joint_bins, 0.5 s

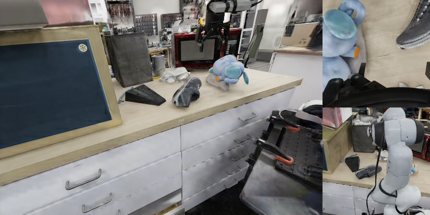R joints -16 -9 10 -131 -3 127 27, 506 -60 201, 7 -6 -100, 54 84 -1, 88. Camera 192 565 283, 65 -58 -48, -70 -71 -9

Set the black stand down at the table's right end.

138 146 137 144 126 126 123 254
